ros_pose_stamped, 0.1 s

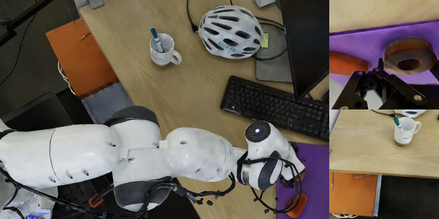R 729 -394 29, 37 -45 -81, 77 63 1, 75. Camera 235 -329 1167, 21 30 -93, 82 -57 0
pose: {position: {x: 0.7292, y: -0.3938, z: 0.0290}, orientation: {x: 0.409, y: 0.860, z: -0.128, w: 0.278}}
gripper: {position: 0.0746}

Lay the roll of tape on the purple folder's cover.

pose: {position: {x: 0.7379, y: -0.3958, z: 0.0219}, orientation: {x: 0.407, y: 0.860, z: -0.132, w: 0.279}}
gripper: {position: 0.0348}
